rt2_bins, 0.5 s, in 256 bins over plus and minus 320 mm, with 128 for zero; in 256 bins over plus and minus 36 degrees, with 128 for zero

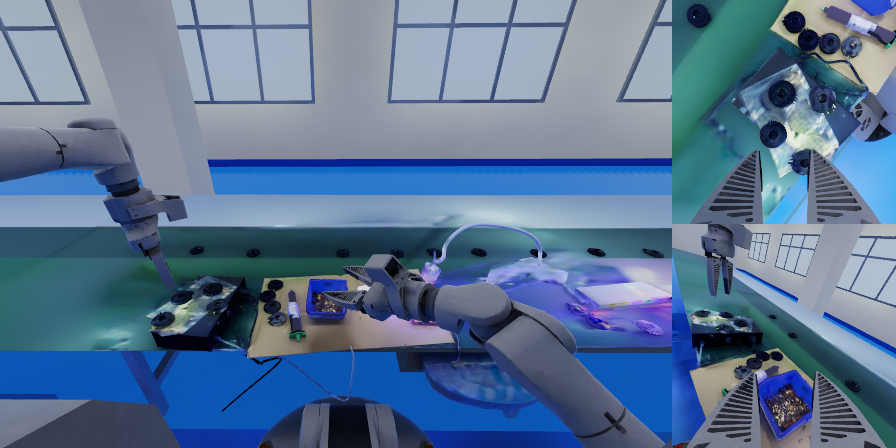R 274 21 170, 66 66 -36, 75 -59 30, 73. L 311 462 159, 4 -5 -100, -79 -61 0, 63. Base. Camera -243 25 602, 89 0 -46, 0 -100 0

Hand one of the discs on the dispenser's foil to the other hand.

0 128 128 128 128 128 128 100 128 128 128 128 128 128 120 137 128 128
